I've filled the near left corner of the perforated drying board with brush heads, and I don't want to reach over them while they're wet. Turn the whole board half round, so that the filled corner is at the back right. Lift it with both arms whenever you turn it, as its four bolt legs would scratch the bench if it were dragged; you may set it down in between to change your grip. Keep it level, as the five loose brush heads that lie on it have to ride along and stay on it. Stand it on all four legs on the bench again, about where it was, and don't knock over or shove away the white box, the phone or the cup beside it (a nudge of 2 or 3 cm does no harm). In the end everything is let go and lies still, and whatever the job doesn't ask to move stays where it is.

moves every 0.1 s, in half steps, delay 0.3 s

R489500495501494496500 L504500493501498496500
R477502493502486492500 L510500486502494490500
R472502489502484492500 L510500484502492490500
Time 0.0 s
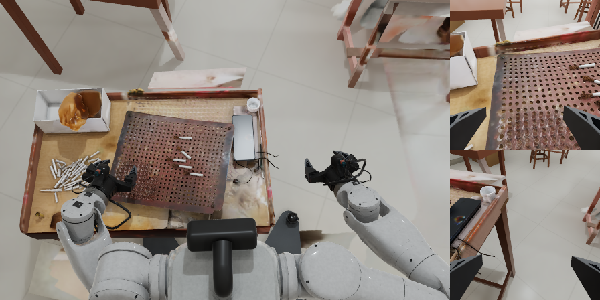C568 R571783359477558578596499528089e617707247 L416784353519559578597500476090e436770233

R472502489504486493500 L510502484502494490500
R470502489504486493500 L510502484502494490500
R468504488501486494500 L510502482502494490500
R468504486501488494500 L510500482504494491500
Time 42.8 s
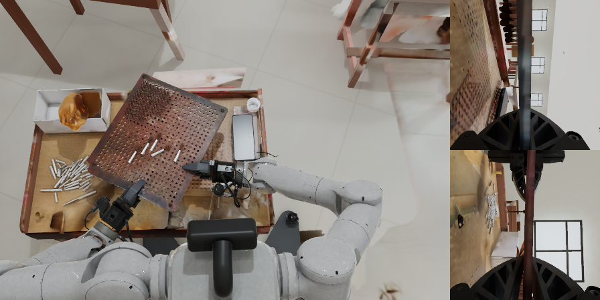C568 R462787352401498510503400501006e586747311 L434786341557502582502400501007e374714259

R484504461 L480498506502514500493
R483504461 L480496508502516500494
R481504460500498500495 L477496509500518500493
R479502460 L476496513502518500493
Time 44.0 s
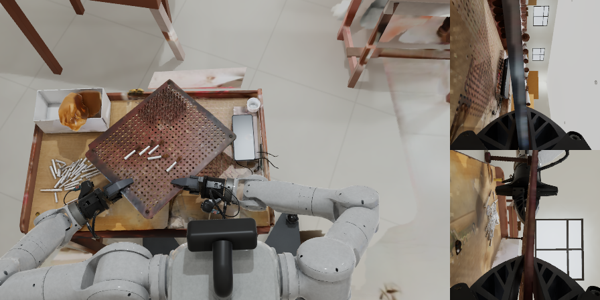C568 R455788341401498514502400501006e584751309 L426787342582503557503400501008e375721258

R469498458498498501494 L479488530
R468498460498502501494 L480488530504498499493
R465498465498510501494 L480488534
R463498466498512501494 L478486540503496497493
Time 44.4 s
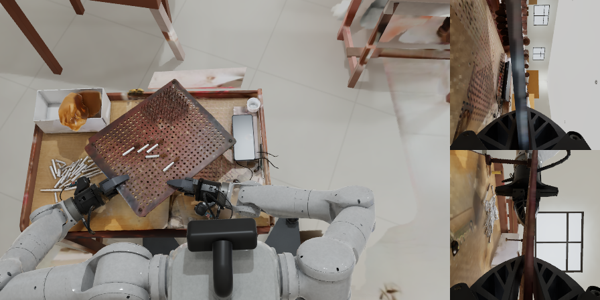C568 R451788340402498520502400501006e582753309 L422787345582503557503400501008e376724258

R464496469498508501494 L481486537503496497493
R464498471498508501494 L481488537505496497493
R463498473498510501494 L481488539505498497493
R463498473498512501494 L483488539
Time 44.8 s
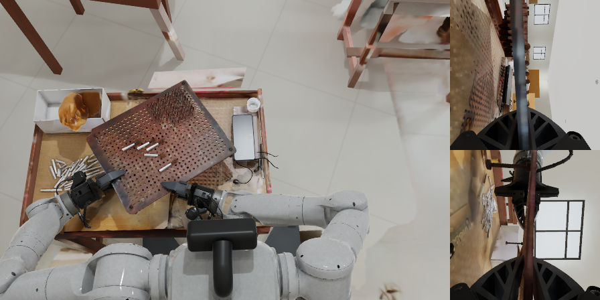C568 R446788340405498532502400501006e578757307 L419787350583504556504400501007e377728259

R463496473500510502494 L485484538503496495493
R465496475500510502494 L485486538503496495493
R464498477498512501494 L487488538
R462498479498512501495 L486488540
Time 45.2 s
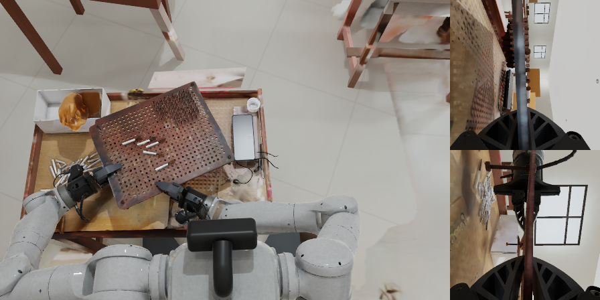C568 R442788340410498544502400500006e573761305 L416787355583504556504400501007e379733262

R463498481498510501495 L487488538
R465496481498510501495 L489486537503498497495
R465496483500512502495 L491486537e504506534
R462498485500512502495 L493486539e506506536
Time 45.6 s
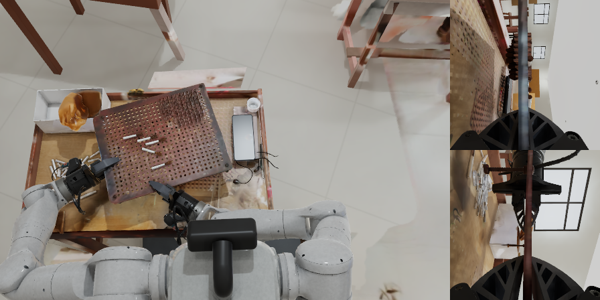C568 R437788341417498556502400500006e566766303 L414787360583504556504400501006e380737265

R464496487498512501495 L493486539
R466496488498512501495 L495486538
R465498490500512502495 L497488538503500495495
R465498490500512502495 L499488539
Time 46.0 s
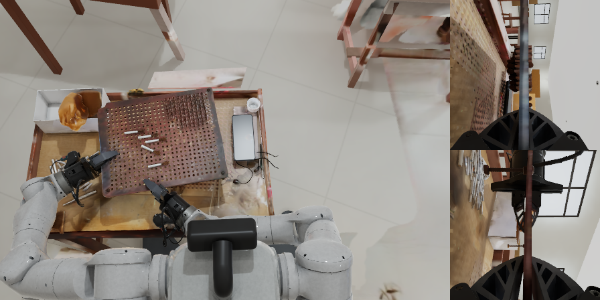C568 R433788343425498566503400500006e557769300 L412787366583504555504400501005e382739271

R472496487500506502495 L501486529e504498528
R475496484500504502495e471516466 L501486523e501492523
R473496485498508501495e465518459 L501488523
R477506482 L502498517
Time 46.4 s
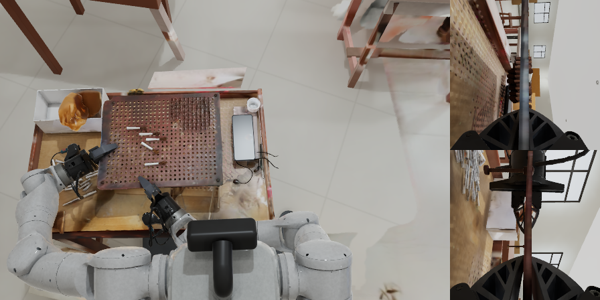C568 R430788345433498574503400499006e549772296 L412787371583503555504400500006e384741276

R483514477 L502506509501498496495
R487520476498494501495 L503510503
R487518476498494501495e496512466 L503508503
R489514479497494503495e497512462 L503508505499500498495
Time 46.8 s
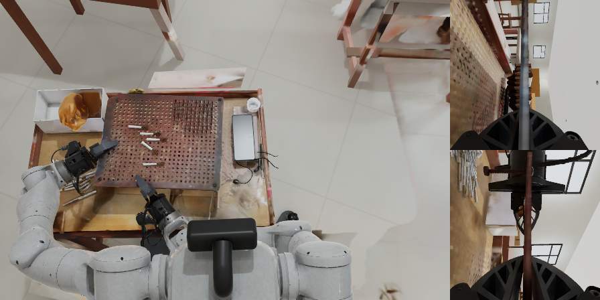C568 R428790345438498578503400499006e545774291 L412789373584504555504400501006e384741279

R489514479495496505495 L505508505498500500495e499494512
R488506483497496503495e496500499 L502498509e496492507
R488502483497494503495 L500496508499498498495
R488500483498494501495e499500504 L500494508e500498502
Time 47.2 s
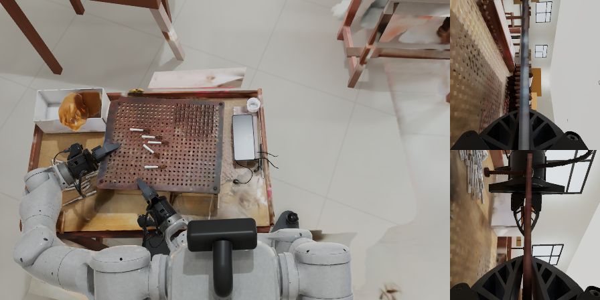C568 R429793344437498578504400501006e545775287 L412792372584506554505400502006e385742280

R490504483 L501498506500498498495
R488502483e496500499 L501494506e500498502
R488504483497496503495 L501498506500498498495
R488502483e498500501 L501496506e500498502
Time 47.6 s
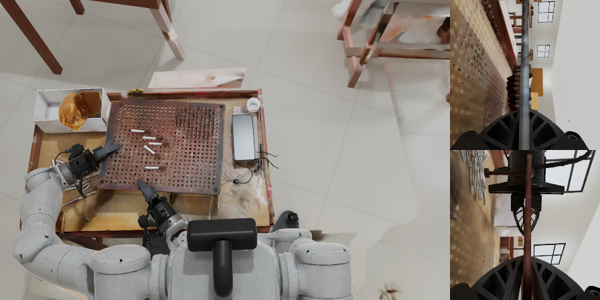C568 R429794344437498578505400502006e544775287 L412793373584507554506400503006e385741281

R490504483498496501495 L501498506499498498495
R489500485e499498504 L500492508e500498502
R490502483500494502495 L502496509
R490504483497494503495 L502498509499498498494
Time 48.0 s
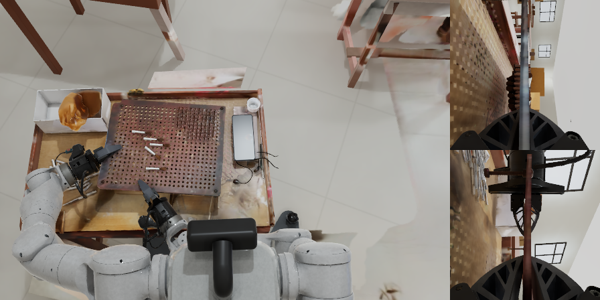C568 R429795344437498578507400503006e544775287 L413795372584508554507400504006e385741281

R490504483e498500500 L501498506e498496501
R490502483 L501496506
R490502483 L501496506500498498494
R490502483e496500499 L501496506e500498502
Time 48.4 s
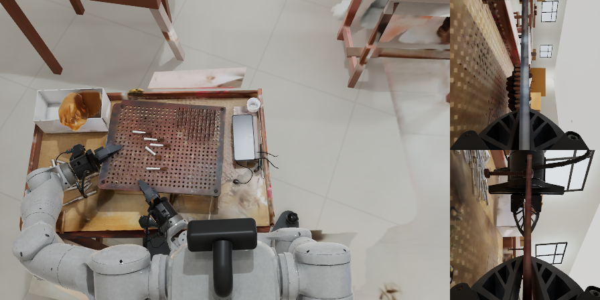C568 R429796344437499578508400505006e544775287 L413796372584510554508400505006e385741282

R490504483 L501498506
R490506483500496502495 L500500508
R490508483 L501502506500498500494
R488504483e496500499 L501498506e498496501
